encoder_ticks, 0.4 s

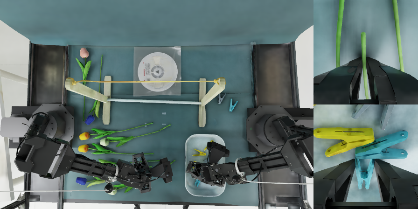R joints 27 10 38 21 32 121, -194 -177 20, -23 9 -97, -37 -93 1, 21. L joints -23 28 7 0 56 -37, -173 71 12, 0 3 -100, -97 -23 -1, 2. Camera 7 -20 975, 10 4 -99, 1 -100 -3
2359,2161,2481,2283,2417,3426,21,1781,2369,2127,2045,2681,1627,2

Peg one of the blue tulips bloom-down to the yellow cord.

2360,2044,2425,2218,2582,3508,18,1779,2299,2084,2047,2790,1624,0
